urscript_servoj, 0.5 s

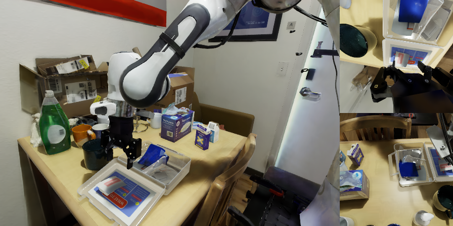R joints -8 30 29 -119 -15 146 -76, 546 230 105, -2 11 -99, -97 -26 -1, 80. Camera 127 490 451, 61 -73 -32, -76 -65 5
servoj([-0.1437, 0.5266, 0.5066, -2.0809, -0.2533, 2.5538, -1.3308])
rq_move(26)

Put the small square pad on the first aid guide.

servoj([-0.3154, 0.3944, 0.5964, -2.2751, -0.3064, 2.5744, -1.7880])
rq_move(101)
